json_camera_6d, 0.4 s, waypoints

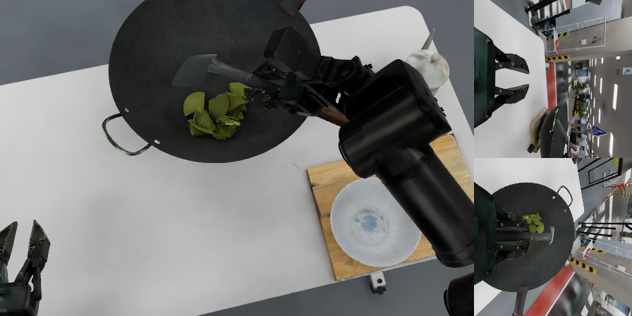R 28 -133 880, -59 -15 79, 43 -89 15, 24. L -371 121 859, -7 -79 61, 100 -7 2, 31. Camera 998, 0 -34 -94
{"right": {"position": [0.028, -0.133, 0.880], "rotation": [-0.688, -0.424, -0.589, 0.425, -0.893, 0.147], "gripper": 0.024}, "left": {"position": [-0.371, 0.121, 0.859], "rotation": [-0.024, -0.614, -0.789, 0.997, -0.069, 0.024], "gripper": 0.031}}

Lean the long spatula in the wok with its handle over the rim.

{"right": {"position": [0.031, -0.145, 0.908], "rotation": [-0.757, -0.465, -0.460, 0.471, -0.875, 0.109], "gripper": 0.000}, "left": {"position": [-0.371, 0.120, 0.859], "rotation": [-0.025, -0.614, -0.789, 0.997, -0.068, 0.022], "gripper": 0.032}}
